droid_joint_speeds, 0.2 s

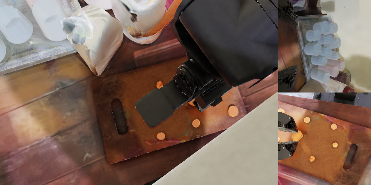R joints 82 -151 -62 -130 -70 67 4, 267 -105 53, 0 1 -100, 97 25 0, 19. L joints 21 9 29 -154 -13 74 -55, 370 333 184, 78 -23 -59, -26 -96 2, 92. Camera 162 49 835, 19 -7 -98, -35 -94 0

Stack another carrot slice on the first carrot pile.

[0.00, 0.03, 0.05, -0.04, 0.00, -0.02, -0.05, 0.83, 0.00, 0.00, 0.00, 0.00, 0.00, 0.00, 0.00, 0.00]
